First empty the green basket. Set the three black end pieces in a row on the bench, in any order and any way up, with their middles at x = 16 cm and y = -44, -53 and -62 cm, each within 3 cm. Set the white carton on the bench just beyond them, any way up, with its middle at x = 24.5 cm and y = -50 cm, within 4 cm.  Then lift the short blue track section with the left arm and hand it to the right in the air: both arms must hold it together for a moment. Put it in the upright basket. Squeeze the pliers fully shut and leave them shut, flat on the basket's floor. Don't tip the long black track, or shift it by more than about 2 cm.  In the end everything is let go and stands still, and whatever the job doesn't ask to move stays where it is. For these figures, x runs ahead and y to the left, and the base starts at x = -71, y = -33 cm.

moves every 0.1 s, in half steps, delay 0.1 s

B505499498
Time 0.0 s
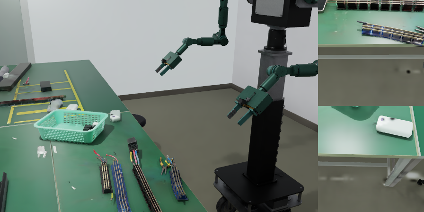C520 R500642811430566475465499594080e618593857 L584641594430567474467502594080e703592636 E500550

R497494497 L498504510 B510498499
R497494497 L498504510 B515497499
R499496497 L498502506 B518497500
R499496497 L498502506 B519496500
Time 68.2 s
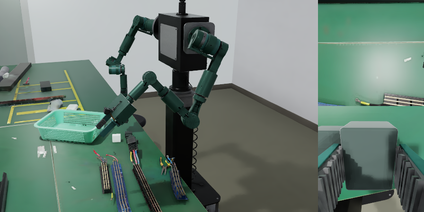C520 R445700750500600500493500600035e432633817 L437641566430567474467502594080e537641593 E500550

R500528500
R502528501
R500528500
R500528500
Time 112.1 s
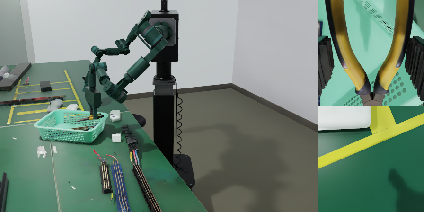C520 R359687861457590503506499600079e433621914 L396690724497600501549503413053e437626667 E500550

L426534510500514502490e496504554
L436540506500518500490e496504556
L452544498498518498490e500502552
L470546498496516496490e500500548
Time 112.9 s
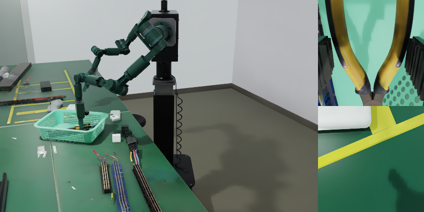C520 R359687861457590503506499600079e433621914 L379705723500600499529499404053e436627684 E500550

hold
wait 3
L500512500
L500524500
L502528498
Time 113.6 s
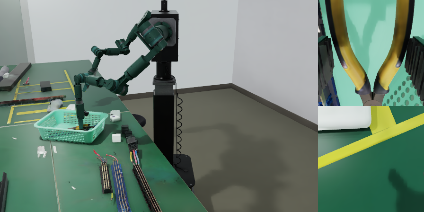C520 R359687861457590503506499600079e433621914 L379707724499600499529500404053e437627685 E500550

L502528498
L502528500502502498490
L502528500
L502528498
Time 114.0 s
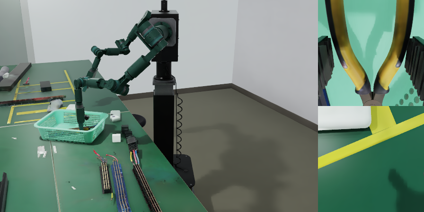C520 R359687861457590503506499600079e433621914 L379713723500600499529499404053e437627686 E500550

L502526498
L502528500
L500526502
L500520502
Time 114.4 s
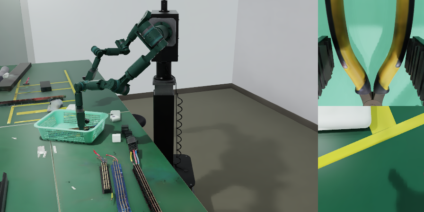C520 R359687861457590503506499600079e433621914 L379720722500600499529499404053e438627688 E500550

L500516500
L500508502
hold
L500500500500500500514
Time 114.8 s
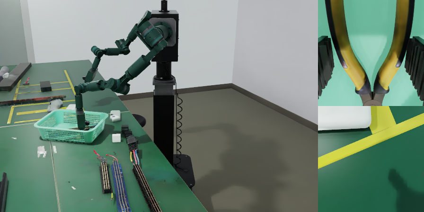C520 R359687861457590503506499600079e433621914 L379721723500600500528500404053e438627690 E500550

L500500500500500500513
L500500500500500500507
hold
hold
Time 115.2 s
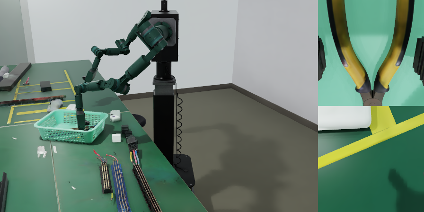C520 R359687861457590503506499600079e433621914 L379721723500600500528500404065e438627690 E500550

hold
L500488500
L500476500
L500474500
L500474498
L500474500
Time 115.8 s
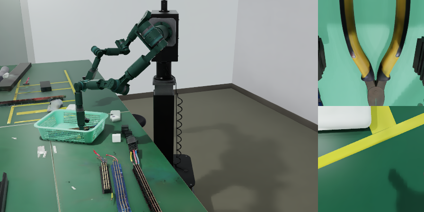C520 R359687861457590503506499600079e433621914 L379716724500600500528500404065e437627688 E500550

L500474500
L500474498
L500474498
L500474500
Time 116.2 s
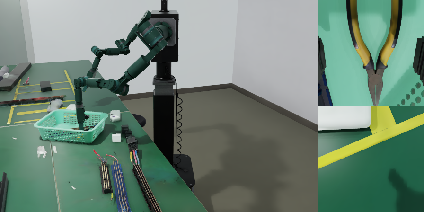C520 R359687861457590503506499600079e433621914 L379710724500600500528500404065e437627686 E500550

L500472500
L500472498
L500474498
L500474500
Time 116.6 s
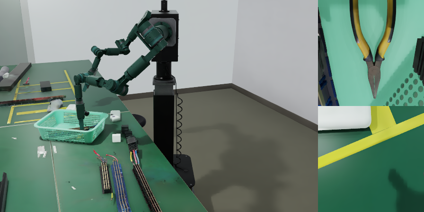C520 R359687861457590503506499600079e433621914 L380705724500600500528500404065e437627684 E500550

L500472500
L498474500
L498474498
L500472498
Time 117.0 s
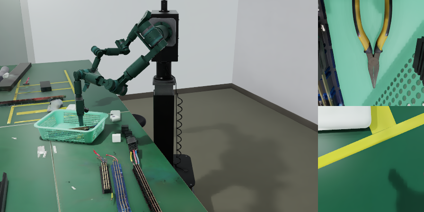C520 R359687861457590503506499600079e433621914 L379698723500600499528500404065e435626683 E500550

L500472500
L500474500
L500472500
L500472500
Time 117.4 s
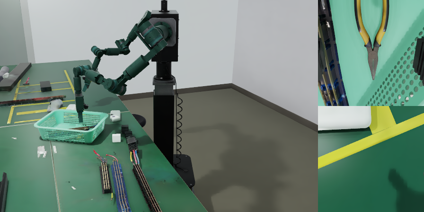C520 R359687861457590503506499600079e433621914 L379692723500600499528500404065e434625682 E500550

L500484500
hold
hold
hold
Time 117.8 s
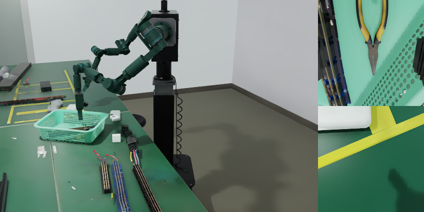C520 R359687861457590503506499600079e433621914 L379690723500600500528500404065e434625682 E500550

hold
hold
hold
hold
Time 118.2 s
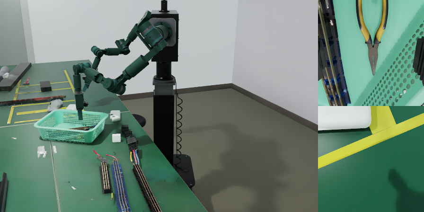C520 R359687861457590503506499600079e433621914 L379690723500600500528500404065e434625682 E500550

hold
hold
hold
hold
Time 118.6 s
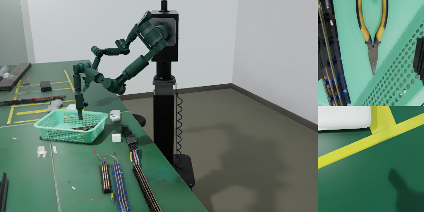C520 R359687861457590503506499600079e433621914 L379690723500600500528500404065e434625682 E500550

hold
hold
hold
hold
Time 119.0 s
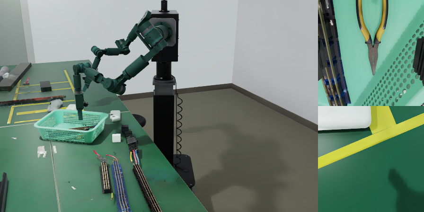C520 R359687861457590503506499600079e433621914 L379690723500600500528500404065e434625682 E500550

done
